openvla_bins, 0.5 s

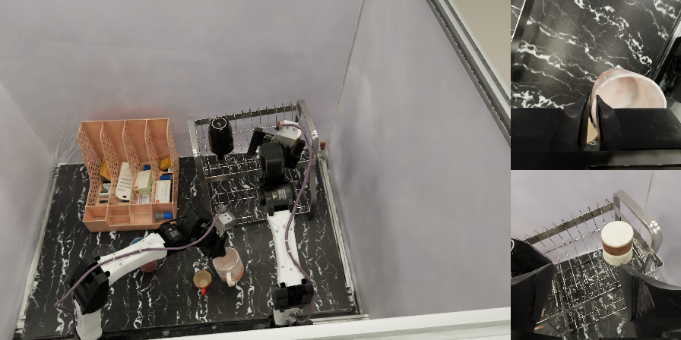R 55 -81 1207, 13 -71 69, 96 26 9, 89. L -107 269 1359, 67 24 70, 52 51 -68, 7. Camera 1419, 0 -57 -82

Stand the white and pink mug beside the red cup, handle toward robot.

141 112 141 112 149 127 255 133 142 144 151 115 160 0
